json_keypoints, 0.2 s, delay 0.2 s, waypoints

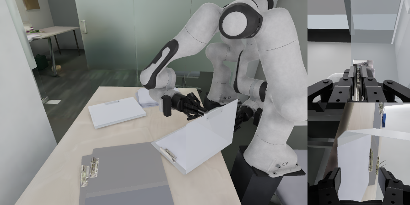R 92 129 62, 79 54 -28, 23 16 96, 48. L 289 260 245, -56 82 12, -7 9 -99, 7. Camera 508 851 636, -3 -86 -50, -100 4 0
{"right": {"points": [-2.7, 64.2, 95.1, 84.4, 124.0, 28.9, 100.0, 134.9, 94.3]}, "left": {"points": [356.8, 161.8, 230.8, 288.3, 261.3, 231.2, 290.1, 258.7, 258.1]}}

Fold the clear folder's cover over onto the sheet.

{"right": {"points": [-6.5, 64.9, 68.5, 82.6, 130.5, 10.8, 93.8, 138.6, 77.5]}, "left": {"points": [380.1, 130.6, 207.1, 311.8, 228.4, 223.4, 314.2, 224.8, 243.2]}}
